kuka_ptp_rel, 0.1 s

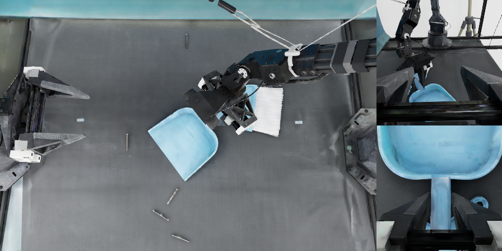R joints -20 19 26 30 39 -80, 83 -67 22, -21 27 -94, 79 61 -1, 25. L joints 0 -54 69 -1 -12 1, 0 177 288, 1 -100 -6, -100 -1 0, 63. Camera -171 -11 815, 28 1 -96, 1 -100 -1

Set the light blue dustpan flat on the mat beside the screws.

R: PTP_REL {A1 -0.03, A2 0.11, A3 -0.07, A4 0.01, A5 0.03, A6 -0.04}
R: GRIP(0.0)
